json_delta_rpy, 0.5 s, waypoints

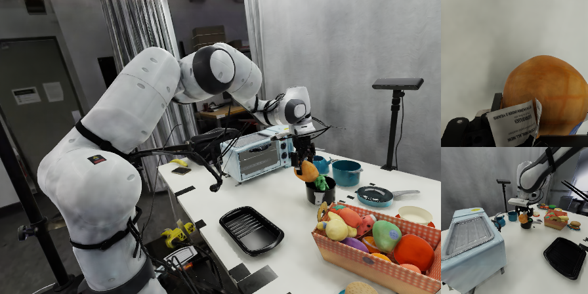R 714 165 121, -1 -6 -100, 98 22 -2, 87. Camera 65 -426 554, 41 86 -31, 86 -48 -18

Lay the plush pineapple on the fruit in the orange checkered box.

{"arm": {"position": {"x": 0.0, "y": 3.0, "z": -5.9}, "rotation": {"roll": 2.1, "pitch": -0.4, "yaw": 1.0}}}
